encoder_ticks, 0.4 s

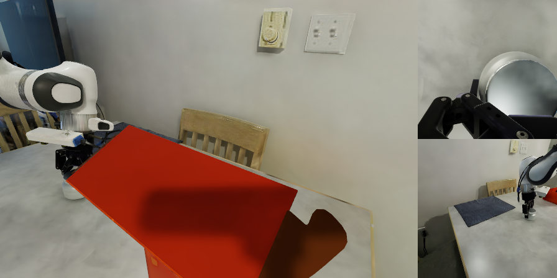R joints 22 37 -5 -108 3 130 -7, 535 160 21, -25 -9 -97, -34 94 0, 80. Camera 321 -436 416, 76 51 -41, 57 -82 3
2300,2467,1986,819,2085,3526,1972,80

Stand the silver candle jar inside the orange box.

2300,2466,1985,820,2083,3519,1973,70
